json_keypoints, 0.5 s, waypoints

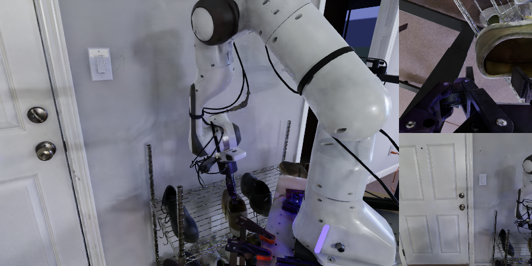R 282 -246 -90, -30 12 -95, 26 -95 -20, 49. Camera 86 527 471, 39 -86 -34, -91 -41 0
{"arm": {"points": [318.2, -260.1, 23.5, 272.7, -213.4, -83.0, 290.6, -278.8, -96.9]}}

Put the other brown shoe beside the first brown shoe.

{"arm": {"points": [287.6, -244.4, -62.1, 242.2, -193.2, -166.6, 259.8, -258.7, -183.1]}}
